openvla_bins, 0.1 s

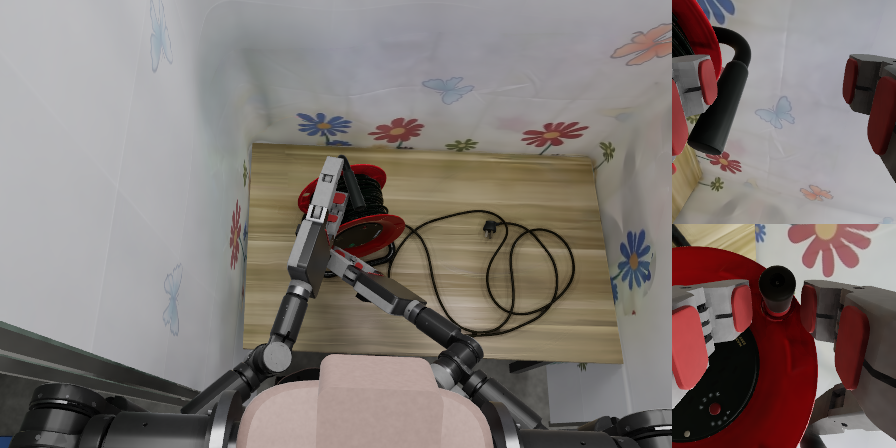R -21 67 1378, -69 -44 58, -55 -20 -81, 47. L 4 -99 1269, 28 -84 47, -7 -50 -86, 106. Camera 1531, 1 -35 -94

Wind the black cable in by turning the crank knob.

128 128 128 128 128 128 69 128 128 128 128 128 128 255
